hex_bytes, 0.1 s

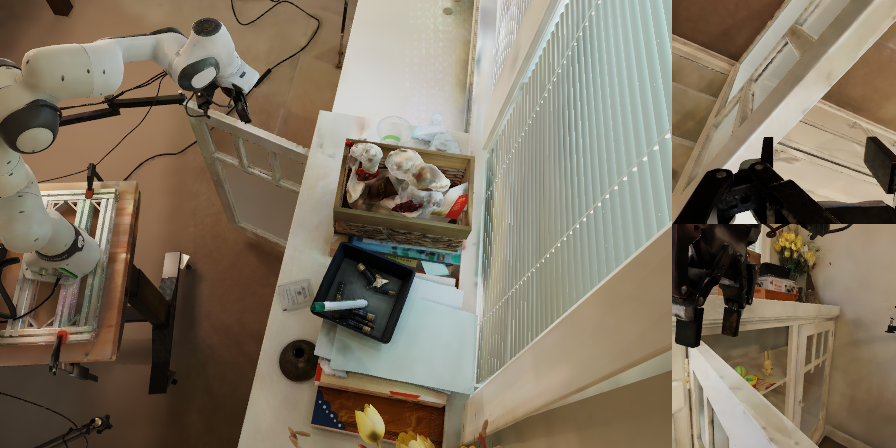R -264 1203 991, 11 99 7, -24 -4 97, 70. Camera 1150, 0 89 45, 100 -1 0

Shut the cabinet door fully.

7EA85C81B7FF80F802341
